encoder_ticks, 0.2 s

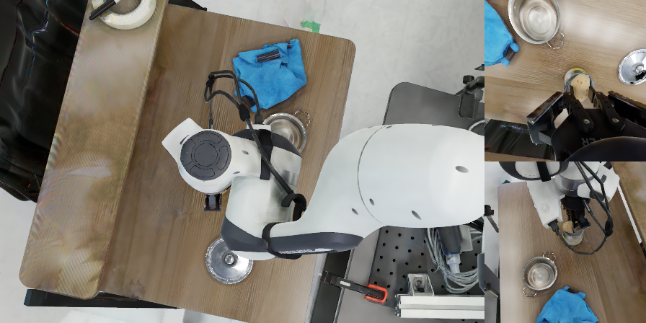R joints -1 43 3 -106 -6 150 -10, 636 30 75, 1 -1 -100, -31 95 -1, 29. Camera 551 118 1175, 4 -12 -99, -95 -30 0
2040,2541,2084,840,1981,3758,1932,29

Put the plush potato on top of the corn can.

2031,2544,2091,849,1981,3748,1923,0
